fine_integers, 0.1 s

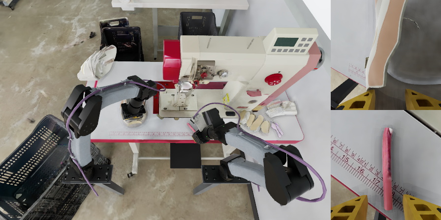R 190 -205 25, 32 26 -91, 61 -79 -1, 37. L 261 139 73, -2 33 -95, 34 -89 -31, 31. Camera -157 -19 862, 50 -2 -86, 0 -100 2
19030,-20523,2540,-27802,-9396,-5988,3654,26064,13902,7277,-27676,-4863,-529,3097

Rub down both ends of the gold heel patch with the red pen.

19090,-20632,1734,-27792,-9507,-6031,3593,25223,15249,6715,-26644,-4774,387,2989
